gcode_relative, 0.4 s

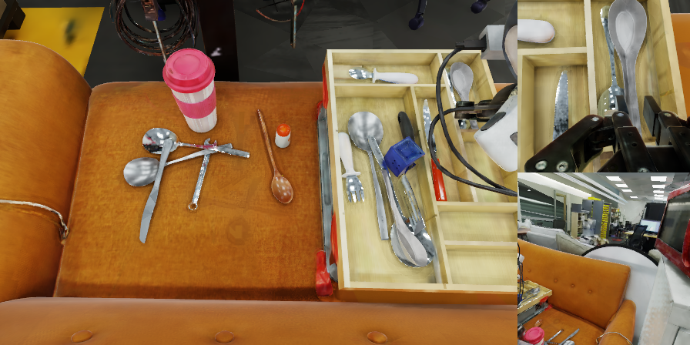R 484 418 157, -53 23 -82, 27 96 9, 21. Camera 776 -18 634, -45 7 -89, 17 99 0

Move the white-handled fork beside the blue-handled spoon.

G91 G1 X-0.7 Y0.1 Z0.3 A0.0 B0.0 C0.0 S21.9
